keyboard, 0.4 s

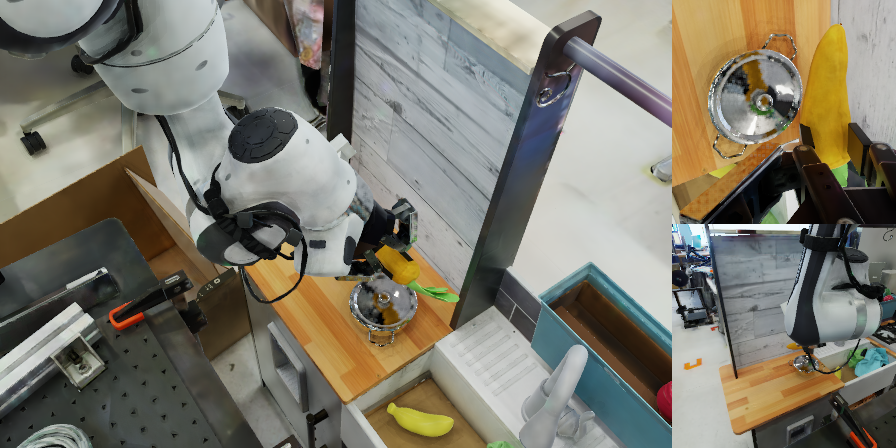R 82 757 533, 45 88 17, 76 -48 45, 27. Camera 884, 0 78 62, 100 0 0

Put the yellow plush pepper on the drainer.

> d57 f41 s55 q10 x27
